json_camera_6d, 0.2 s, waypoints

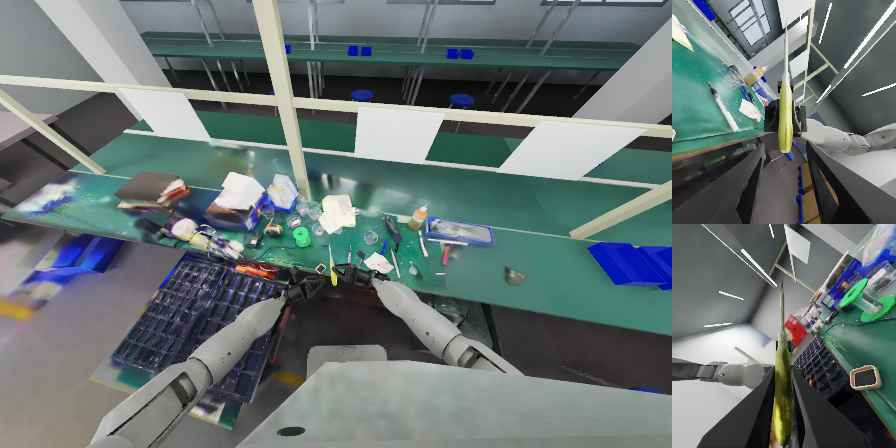R -6 186 790, -95 -31 -6, -6 -1 100, 19. L -57 237 788, 91 -40 6, 7 0 -100, 49. Base. Camera 896, -1 -56 -83
{"right": {"position": [-0.006, 0.186, 0.790], "rotation": [0.309, -0.951, 0.006, -0.060, -0.013, 0.998], "gripper": 0.019}, "left": {"position": [-0.057, 0.237, 0.788], "rotation": [-0.402, -0.915, -0.028, 0.069, 0.000, -0.998], "gripper": 0.049}, "base": [0.000, 0.000, 0.000]}

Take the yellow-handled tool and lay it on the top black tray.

{"right": {"position": [-0.006, 0.186, 0.790], "rotation": [0.308, -0.951, 0.007, -0.062, -0.013, 0.998], "gripper": 0.003}, "left": {"position": [-0.044, 0.232, 0.787], "rotation": [-0.403, -0.915, -0.030, 0.066, 0.004, -0.998], "gripper": 0.049}, "base": [0.000, 0.000, 0.000]}
